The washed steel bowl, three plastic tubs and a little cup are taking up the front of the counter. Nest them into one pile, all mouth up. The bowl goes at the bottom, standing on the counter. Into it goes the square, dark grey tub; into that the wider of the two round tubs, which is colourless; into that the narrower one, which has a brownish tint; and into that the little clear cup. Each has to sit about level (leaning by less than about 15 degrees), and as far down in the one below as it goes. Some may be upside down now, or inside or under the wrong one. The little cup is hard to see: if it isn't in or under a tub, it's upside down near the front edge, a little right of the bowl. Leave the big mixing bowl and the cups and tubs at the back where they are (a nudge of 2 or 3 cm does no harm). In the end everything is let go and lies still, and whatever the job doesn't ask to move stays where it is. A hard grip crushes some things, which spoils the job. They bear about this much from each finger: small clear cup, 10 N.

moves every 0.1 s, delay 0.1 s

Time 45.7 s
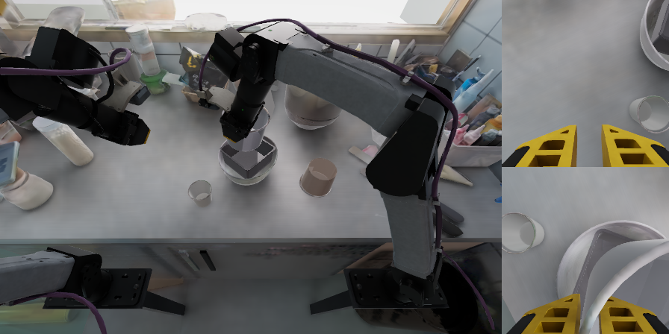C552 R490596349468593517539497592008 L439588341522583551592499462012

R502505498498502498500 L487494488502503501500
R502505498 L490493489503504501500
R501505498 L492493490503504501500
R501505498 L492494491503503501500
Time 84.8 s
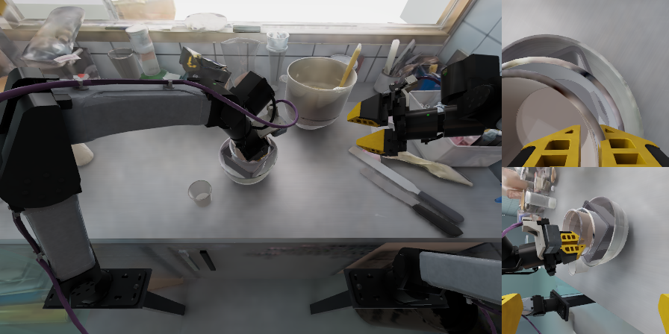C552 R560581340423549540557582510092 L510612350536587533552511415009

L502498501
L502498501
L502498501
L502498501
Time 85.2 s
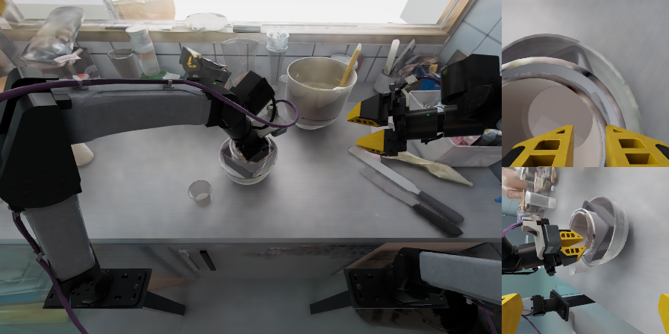C552 R560581340423549540557582510092 L509611350536587533551511415017

L502499501
hold
L501502500
L500503500
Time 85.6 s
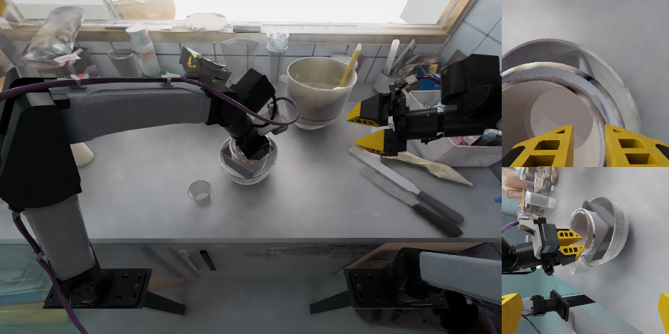C552 R560581340423549540557582510092 L510610350537587533552511415017

L500503500
L500503500
L500503500
L500503500
L500503500
L500503500
L500503500
L500503500
L500503500
L500503500
L500493500
L500483500
L499471500500500500540
L498466499500500500540
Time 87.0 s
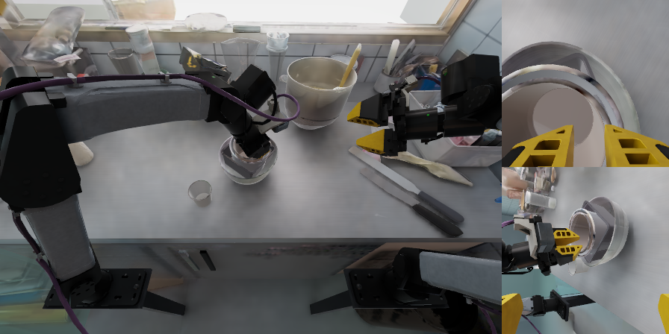C552 R560581340423549540557582510092 L510607350537587534552511415025

L482479489497496501540
L467493481495493502527
L459501477494491503518
L455502475494489501505
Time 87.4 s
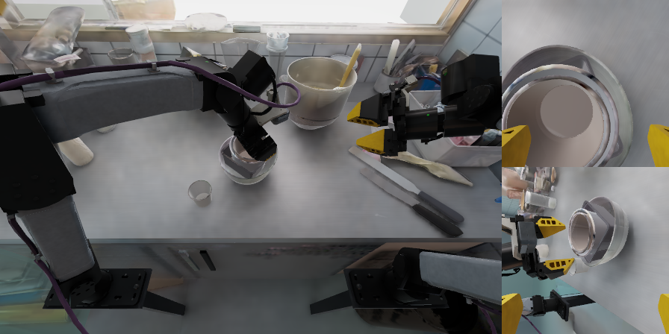C552 R560581340423549540557582510092 L507602348536588533552510415079

L456502479496487499500
L455506481496486499500
L457508484497486498500
L460508486498485497500
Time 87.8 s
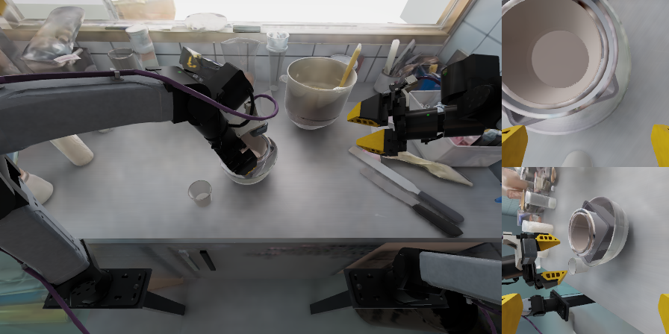C552 R560581340423549540557582510092 L494605339530591529559506420081

L462509487499485497500
L464509488499486497500
L466510489500486496500
L468510490500487496500
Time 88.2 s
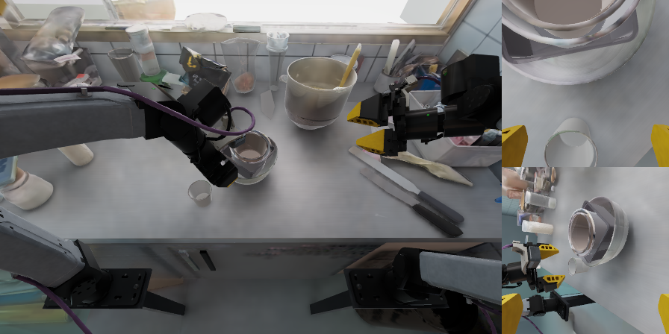C552 R560581340423549540557582510092 L481610332525593527568503426081

L476507494501489496500
L482505497502492496500
L486506499503494496500
L486507498503495497500
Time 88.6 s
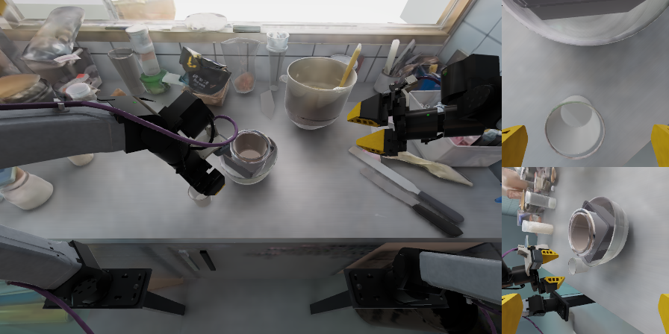C552 R560581340423549540557582510092 L474614329523593527573502432081

L487505498503495497500
L490503500503496497500
L491502501503496496500
L491502501503496497500
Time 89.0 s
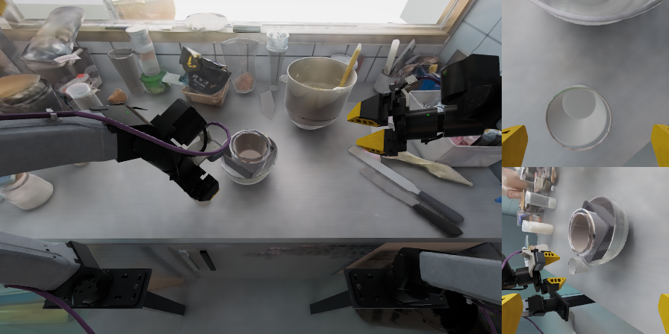C552 R560581340423549540557582510092 L470617327523593527574502433081

L491503500503497497500
L492502499503497497500
L494501500503497497500
L496500502503497497500
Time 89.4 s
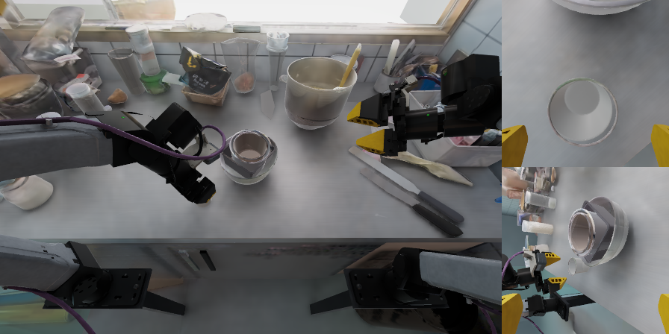C552 R560581340423549540557582510092 L468618326522593528575502434081

L497498503503498497500
L497499503502498497500
L497499502502498497500
L498499502502498497500
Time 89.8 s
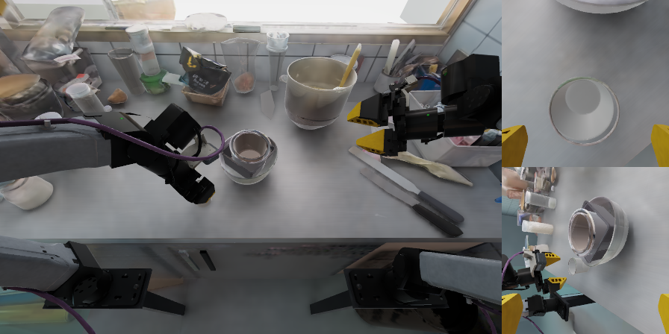C552 R560581340423549540557582510092 L467618326523593528575502434081

L499498501502498498500
L500498502
hold
hold
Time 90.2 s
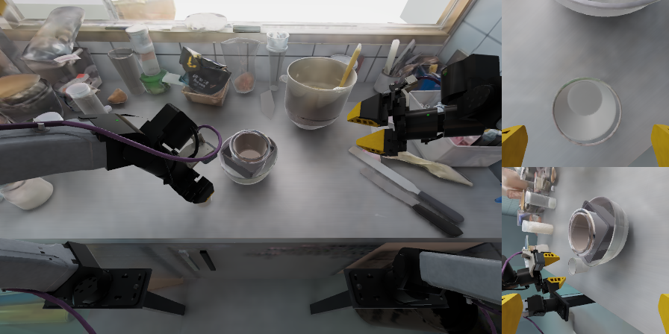C552 R560581340423549540557582510092 L467618327524592530576502435081

hold
hold
hold
L500507503
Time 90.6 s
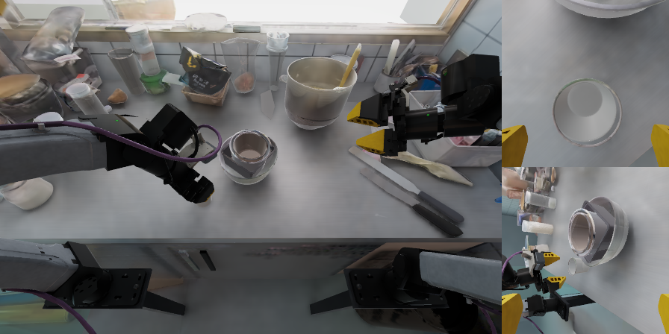C552 R560581340423549540557582510092 L467618327524592530576501435081

L501513507
L502520507
L503524505
L503525502
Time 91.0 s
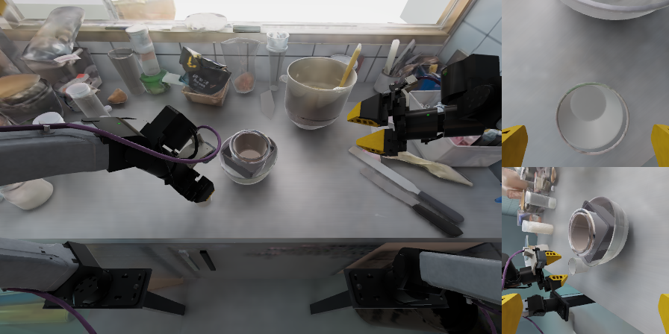C552 R560581340423549540557582510092 L467620328524592532577501437081

L502522502
L503517503
L503514503
L502514502
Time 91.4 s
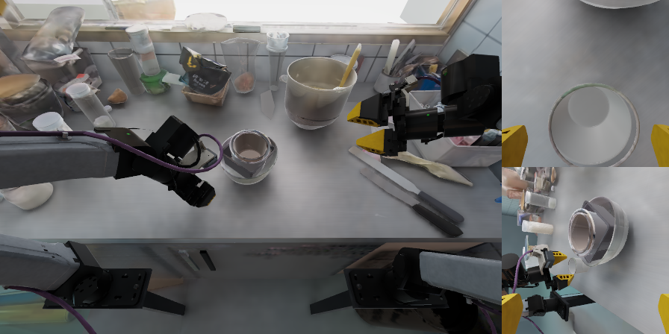C552 R560581340423549540557582510092 L467626328524592531577501437081

L502514501
L501516501
L501516500
L501513500
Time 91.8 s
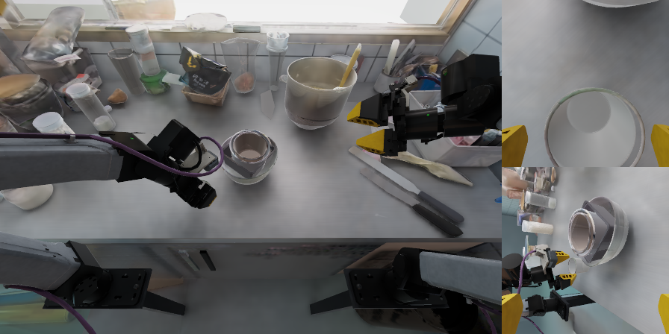C552 R560581340423549540557582510092 L467628329525591532577501437081

L501510500
L501507500
L500507500
L500508499
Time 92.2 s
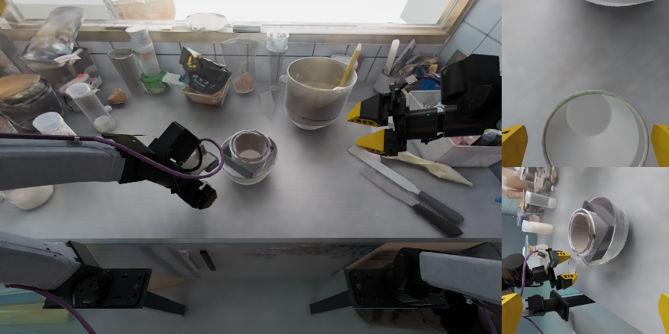C552 R560581340423549540557582510092 L467629329525591532577501437081

L500508499498502502500
L500507499
L500503499
hold
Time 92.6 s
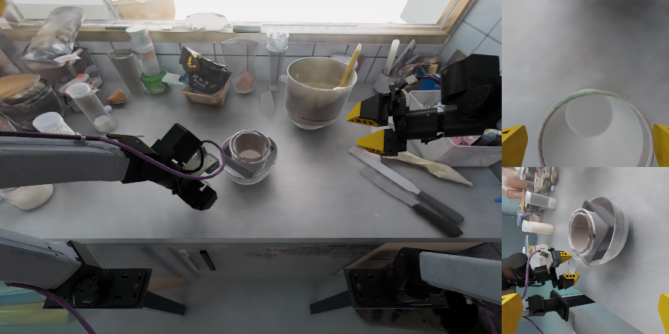C552 R560581340423549540557582510092 L467631329524592531577501437081

hold
L500500500500501500478
L500500500500501500478
L500500500500500500487
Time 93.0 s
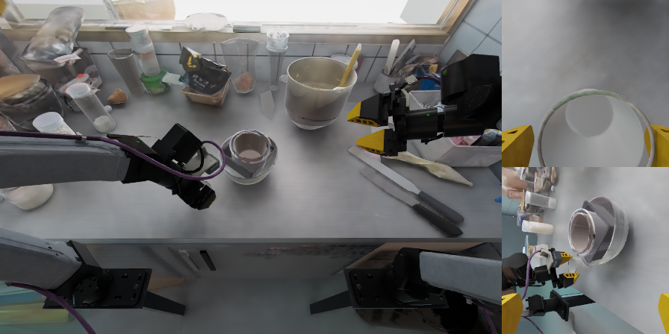C552 R560581340423549540557582510092 L467631329524592531577502436066

hold
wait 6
L501500500500500500506
L501500500500500500506
hold
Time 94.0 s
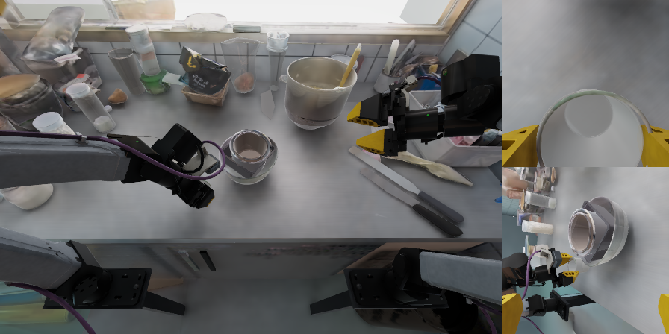C552 R560581340423549540557582510092 L467631329524592531577502436063

hold
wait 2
L500499500500500499492
L500499500500500499492
L500499500500500499495
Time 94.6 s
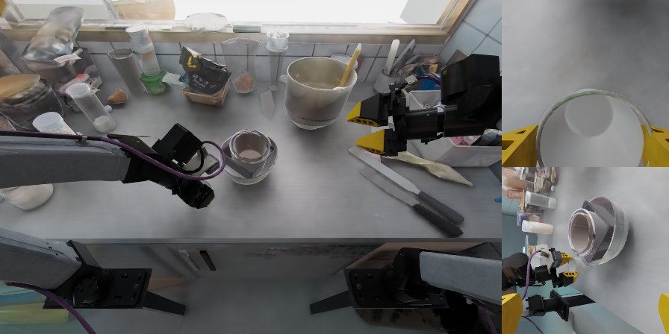C552 R560581340423549540557582510092 L467631329524592531577502436061

hold
hold
hold
hold
hold
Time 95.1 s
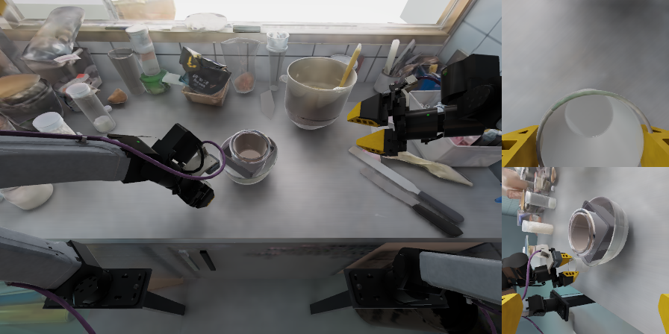C552 R560581340423549540557582510092 L467631329524592531576501436060

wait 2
L500489500
L501478501500499500500
L503459502500497500500
L505442504500495499500
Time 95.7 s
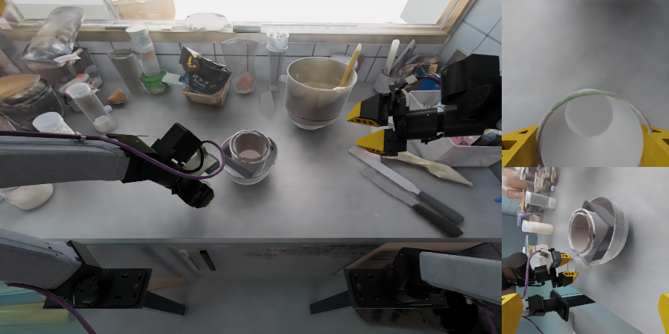C552 R560581340423549540557582510092 L467630329524592530577501436060

L509433506499493498500
L507435504497492500500
L509445503495492502500
L511453502494493503500
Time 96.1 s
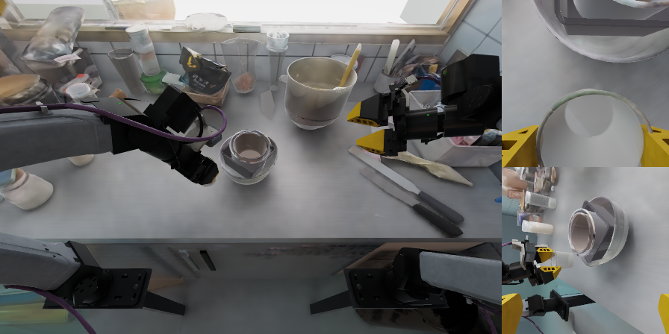C552 R560581340423549540557582510092 L473608335529589535580498440060

L515465504492493505500
L517472506492493506500
L520476510493493505500
L521479512494492505500
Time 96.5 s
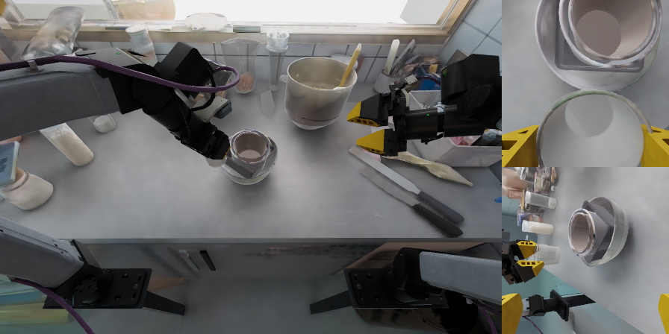C552 R560581340423549540557582510092 L481594339529589534582494443060

L512488506495494505500
L514494508496494505500
L517496510496494506500
L525496517497494505500
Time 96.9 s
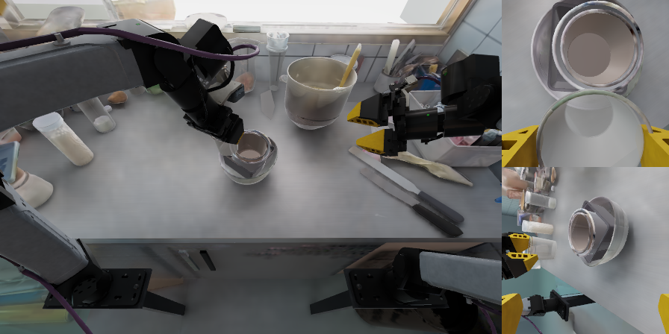C552 R560581340423549540557582510092 L489589345528590532585492448060

L525499517497494505500
L518502511497495505500
L507503504497496506500
L505504502498497506500
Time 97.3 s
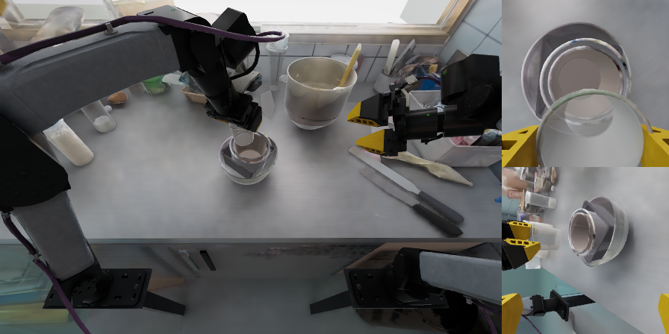C552 R560581340423549540557582510092 L498588351528590532586491450060

L505505502499497506500
L508506504499498505500
L507508503499498505500
L505507502499498505500
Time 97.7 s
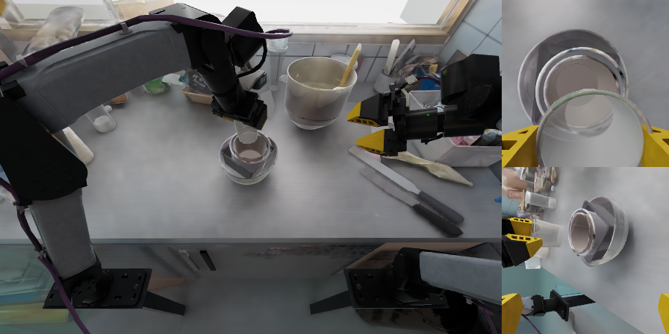C552 R560581340423549540557582510092 L500588353527591532587491451060

L505506502499498505500
L506505502499498505500
L506505502499498505500
L503506500499498505500
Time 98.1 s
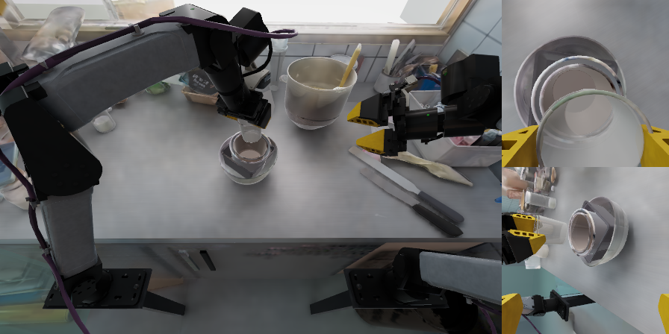C552 R560581340423549540557582510092 L503589355527591532587491451060

L500506498499498505500
L498505497499499505500
L498505497499499505500
L498505497499499505500
L498505497499499505500
